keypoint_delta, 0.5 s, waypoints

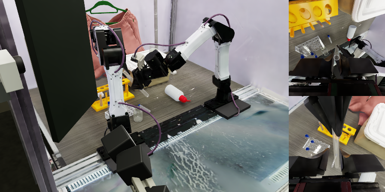R -50 584 1071, -80 43 42, 42 -10 90, 37. L -94 539 1098, 48 84 26, 70 -55 46, 18. Camera 723, 0 52 85, 100 0 0

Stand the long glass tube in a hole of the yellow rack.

R513490495501503502507501508 L500499500482515491500498504
